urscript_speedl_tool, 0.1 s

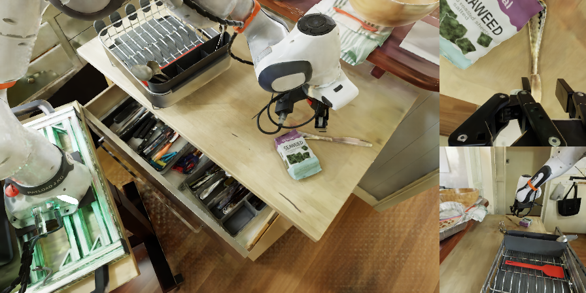R 301 687 429, 34 94 -5, 23 -3 97, 33. Camera 778, 1 89 46, 100 -1 0

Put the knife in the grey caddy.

speedl(in_tool([0.001, 0.004, 0.043, 0.02, -0.03, -0.02]), a=5)
rq_move(158)
